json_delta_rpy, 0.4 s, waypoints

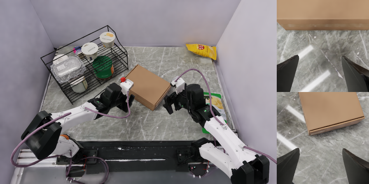R 247 -172 162, 67 50 -55, 60 -80 0, 86. L 283 66 104, 63 -48 -60, -61 -79 -1, 85. Camera -181 21 963, 51 -3 -86, -2 -100 2

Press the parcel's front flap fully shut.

{"right": {"position": {"x": 4.8, "y": 3.5, "z": 3.3}, "rotation": {"roll": 0.8, "pitch": -1.3, "yaw": 0.7}, "grip": 1.00}, "left": {"position": {"x": 1.3, "y": -2.2, "z": 0.4}, "rotation": {"roll": -0.3, "pitch": -0.3, "yaw": -0.5}, "grip": 1.00}}
